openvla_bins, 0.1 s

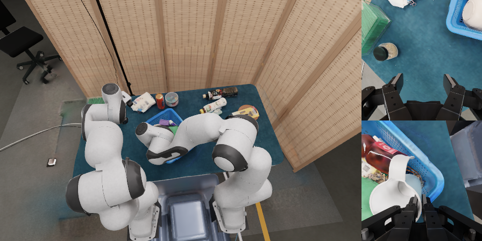R -104 197 1187, 25 48 84, -15 88 -46, 6. L -361 -12 1139, -17 39 91, 76 63 -12, 65. Camera 1248, -2 -53 -85

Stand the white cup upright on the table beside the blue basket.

134 117 112 129 124 130 0 128 128 128 128 128 128 195
